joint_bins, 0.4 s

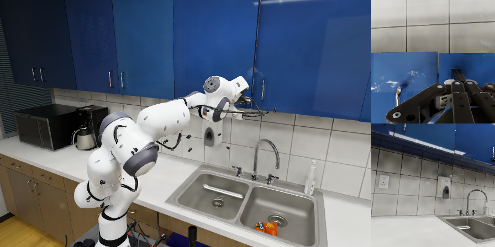R joints 46 -40 -68 -111 -27 162 -11, 568 -388 603, 92 -18 -35, 19 98 0, 0. Camera -575 -641 837, 85 44 -29, 46 -89 0

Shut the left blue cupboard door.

136 131 122 133 129 129 128 1
